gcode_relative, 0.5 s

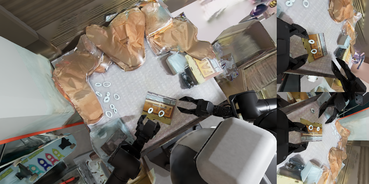R 204 -97 119, 53 48 -69, 67 -74 0, 36. L 209 84 85, 22 -57 -79, -90 -44 7, 70. Camera 303 114 1021, 9 -5 -99, -52 -85 -1

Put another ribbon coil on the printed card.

T1 G91 G1 X0.0 Y0.0 Z0.0 A0.0 B0.0 C0.0 S36.4
T2 G91 G1 X-8.1 Y43.5 Z20.4 A3.5 B-1.1 C-4.3 S69.6
